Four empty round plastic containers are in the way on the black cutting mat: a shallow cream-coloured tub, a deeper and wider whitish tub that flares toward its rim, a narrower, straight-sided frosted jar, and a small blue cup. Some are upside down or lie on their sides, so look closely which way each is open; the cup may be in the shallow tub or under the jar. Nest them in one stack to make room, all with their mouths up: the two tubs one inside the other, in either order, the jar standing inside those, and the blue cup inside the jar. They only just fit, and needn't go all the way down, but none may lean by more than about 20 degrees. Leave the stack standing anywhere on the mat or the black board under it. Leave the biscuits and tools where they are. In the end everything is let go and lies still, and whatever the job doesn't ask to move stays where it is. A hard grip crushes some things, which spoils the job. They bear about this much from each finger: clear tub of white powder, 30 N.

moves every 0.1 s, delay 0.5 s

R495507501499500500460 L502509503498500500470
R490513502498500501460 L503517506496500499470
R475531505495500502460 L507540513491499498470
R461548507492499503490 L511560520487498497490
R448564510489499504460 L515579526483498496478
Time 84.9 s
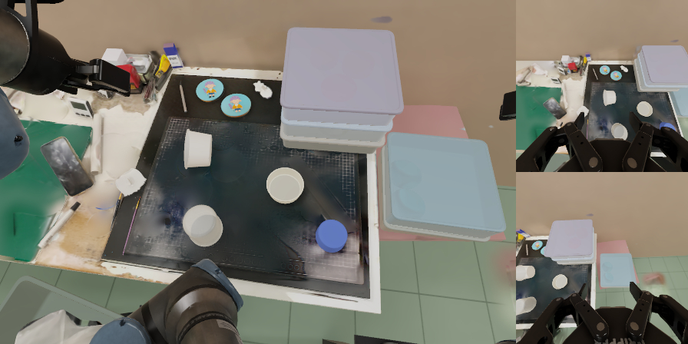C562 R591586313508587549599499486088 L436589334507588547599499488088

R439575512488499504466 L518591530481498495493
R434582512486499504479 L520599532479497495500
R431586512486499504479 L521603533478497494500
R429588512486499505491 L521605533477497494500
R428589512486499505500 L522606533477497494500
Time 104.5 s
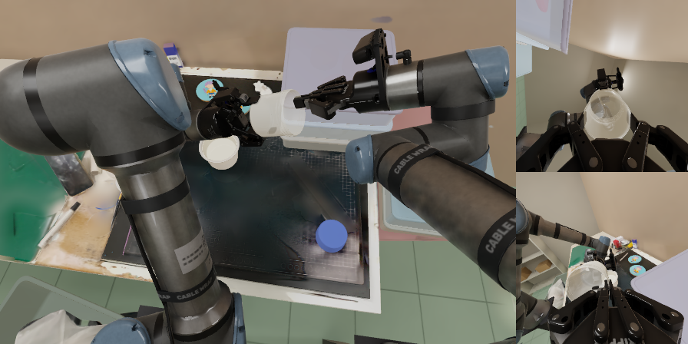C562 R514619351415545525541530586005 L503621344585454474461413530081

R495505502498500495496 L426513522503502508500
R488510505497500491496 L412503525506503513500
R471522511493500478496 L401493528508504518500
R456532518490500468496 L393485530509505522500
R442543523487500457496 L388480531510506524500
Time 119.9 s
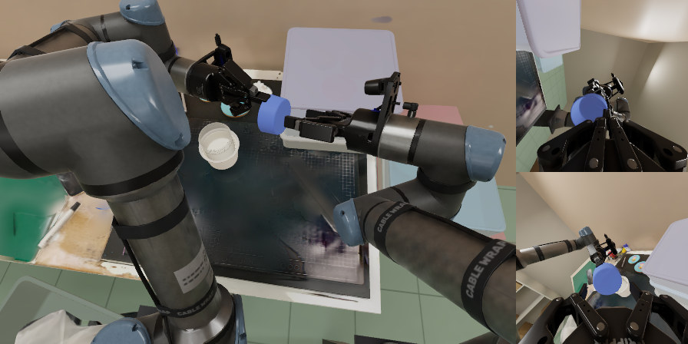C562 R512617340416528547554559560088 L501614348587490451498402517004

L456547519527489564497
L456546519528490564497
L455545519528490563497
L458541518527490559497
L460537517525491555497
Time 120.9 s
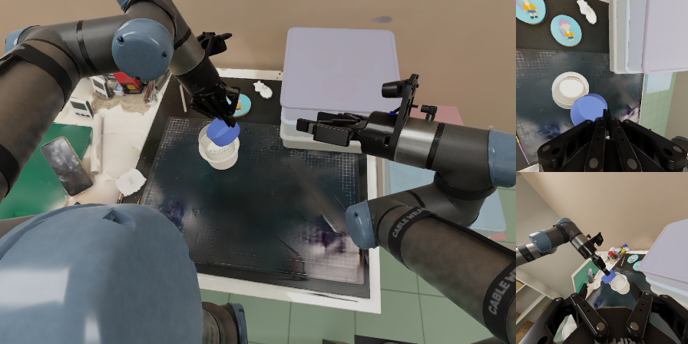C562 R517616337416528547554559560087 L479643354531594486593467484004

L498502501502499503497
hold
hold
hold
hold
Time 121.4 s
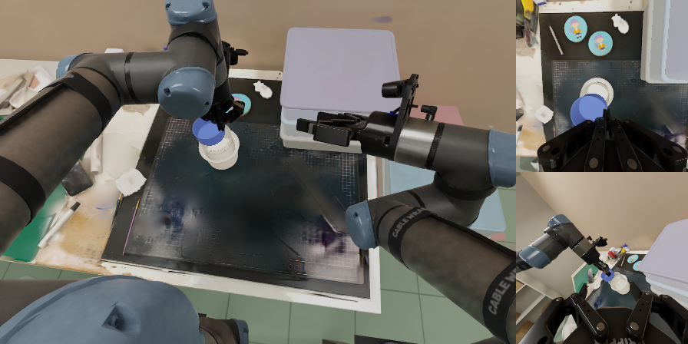C562 R517616337416528547554559560087 L472649357498600503599503487004

hold
L501505505500500501497
L503511510501500501497
L504519511
L504524511
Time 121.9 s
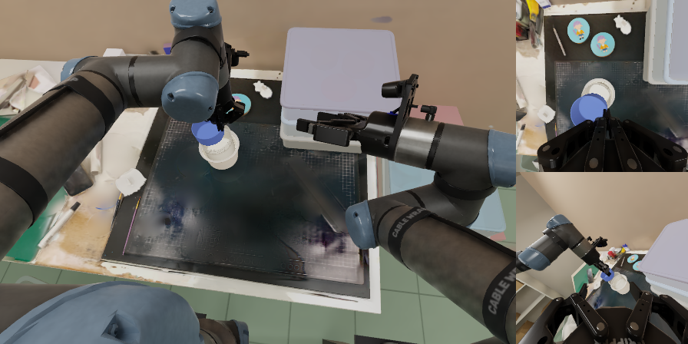C562 R517616337416528547554559560087 L471649357496600504599505488004

L504529508
L503532505
L502529503
L501525501
L501518501
L501512500
L500508500500500501514
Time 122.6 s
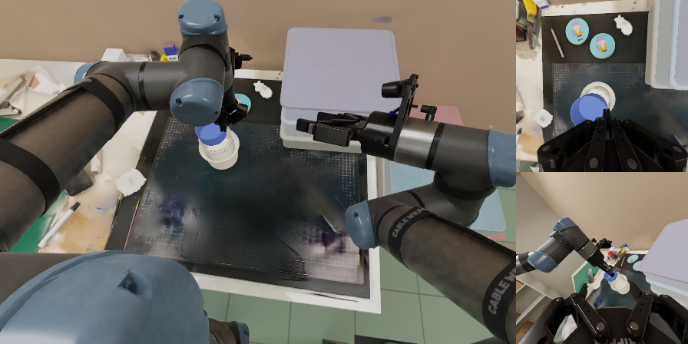C562 R517616337416528547554559560087 L472654360495600505599506488004

L500505500500500501512
L500503500500500501512
L500502500500500500512
L500501500500500500508
hold
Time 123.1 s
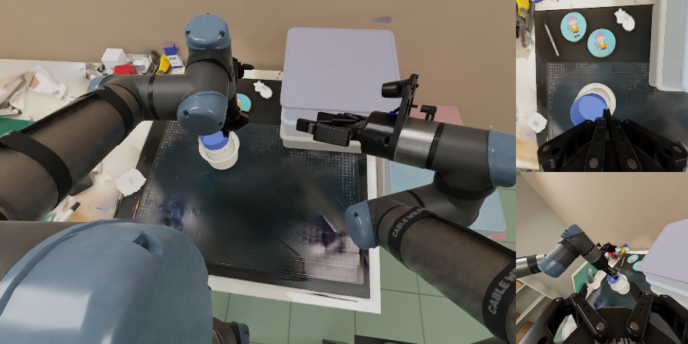C562 R517616337416528547554559560087 L473661361495600505599506488004

hold
hold
L500492499
L500483499
L497466502500500500540
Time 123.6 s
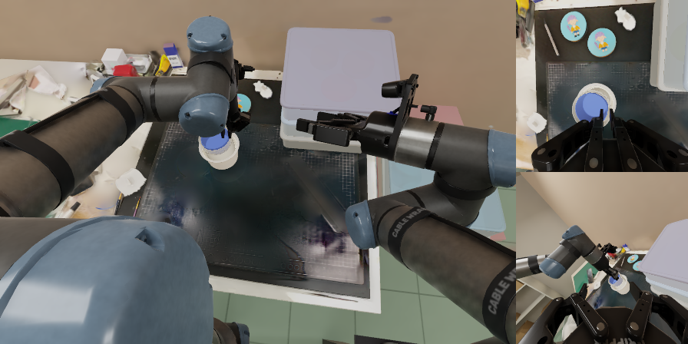C562 R517616337416528547554559560087 L473662361494600505599506488015

L494450506501500500540
L486444516501500500540
L479442524501500500540
L479451525500500500540
L480460524500500500540
L486473517500500500536
L491484511500500500532
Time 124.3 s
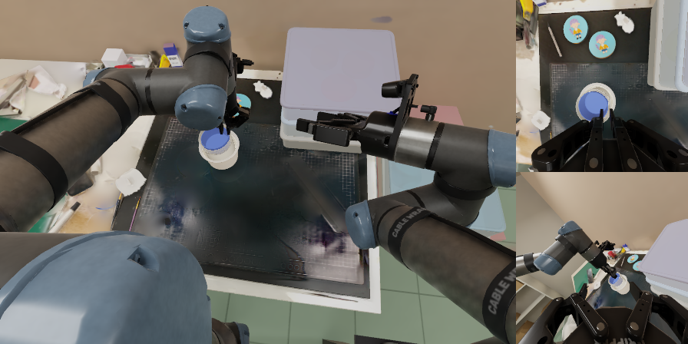C562 R517616337416528547554559560087 L472656361494600505599506488019

L495491506500500500528
L497495503500500500517
L498497502500500500505
L499498501
hold
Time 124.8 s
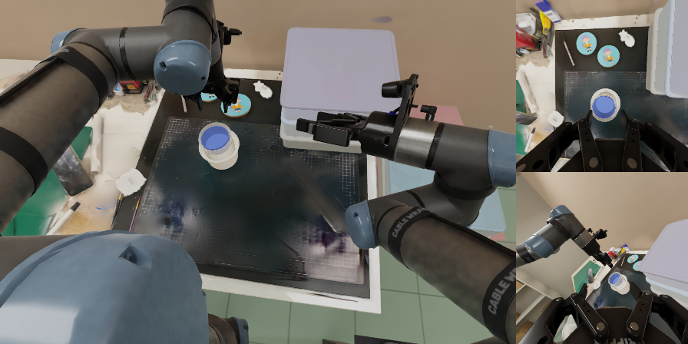C562 R517616337416528547554559560087 L467643368494600505599506488065

hold
hold
hold
hold
hold
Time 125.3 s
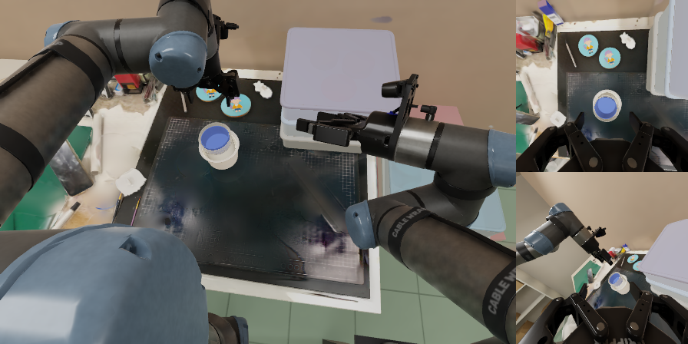C562 R517616337416528547554559560087 L466641369494600505599506488088

hold
hold
hold
hold
hold
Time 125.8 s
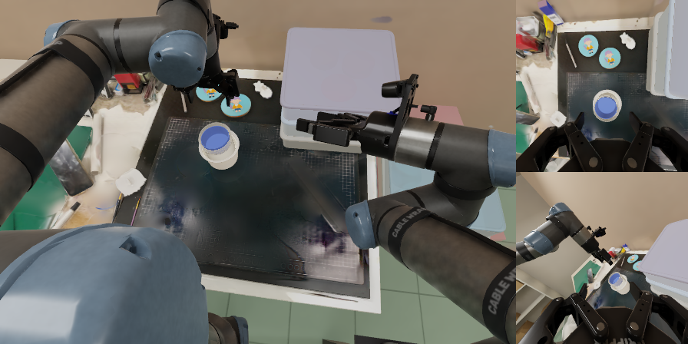C562 R517616337416528547554559560087 L466641369494600505599506488088

hold
hold
hold
hold
hold
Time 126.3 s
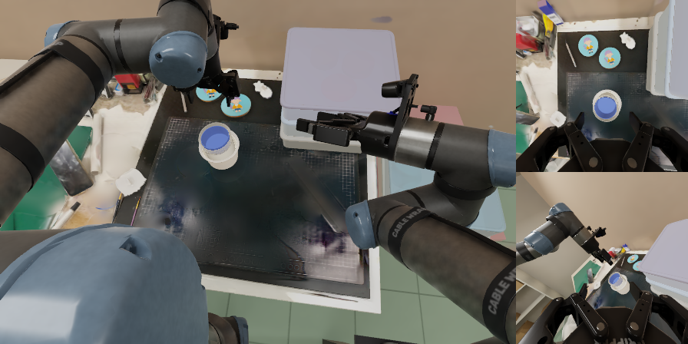C562 R517616337416528547554559560087 L466641369494600505599506488088

done
